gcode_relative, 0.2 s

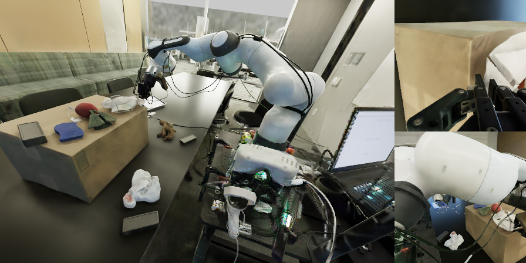R 714 -126 296, 1 72 -70, -5 70 72, 10. Camera 195 564 627, 17 -84 -52, -95 -29 15

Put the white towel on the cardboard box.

G91 G1 X0.0 Y0.3 Z0.6 A0.0 B0.0 C0.0 S0.0
